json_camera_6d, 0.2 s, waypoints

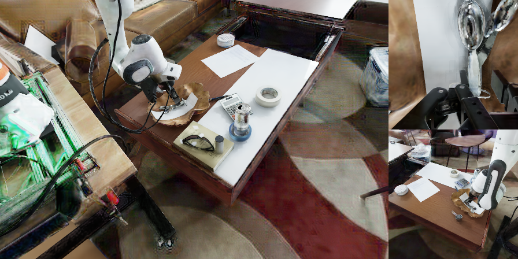R -86 -137 986, 28 52 81, -46 -66 59, 34. Camera 725, -11 -62 -78
{"arm": {"position": [-0.086, -0.137, 0.986], "rotation": [-0.840, 0.539, -0.056, -0.465, -0.664, 0.586], "gripper": 0.034}}

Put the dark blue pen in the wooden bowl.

{"arm": {"position": [-0.094, -0.157, 0.955], "rotation": [-0.844, 0.533, -0.060, -0.462, -0.665, 0.587], "gripper": 0.034}}
